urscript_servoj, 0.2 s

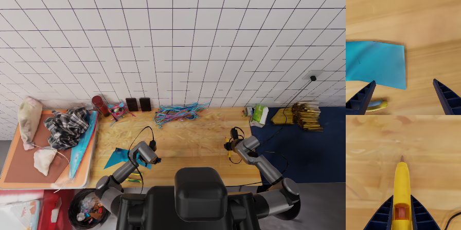R joints -16 -65 24 -107 128 -68 120, 372 -353 89, 31 1 -95, 3 -100 0, 24. L joints -23 41 -34 -113 42 99 53, 282 196 54, 0 -1 -100, -16 -99 1, 88. Camera 47 58 1331, 42 -2 -91, -2 -100 1
servoj([-0.2813, -1.1360, 0.4161, -1.8648, 2.2256, -1.1834, 2.0979]) # right
rq_move(196) # right
servoj([-0.4010, 0.7201, -0.5889, -1.9691, 0.7336, 1.7286, 0.9235]) # left
rq_move(36) # left

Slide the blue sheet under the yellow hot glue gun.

servoj([-0.2789, -1.1498, 0.4206, -1.8607, 2.1963, -1.1597, 2.0238]) # right
rq_move(255) # right
servoj([-0.3983, 0.7172, -0.5916, -1.9611, 0.7281, 1.7216, 0.9279]) # left
rq_move(137) # left
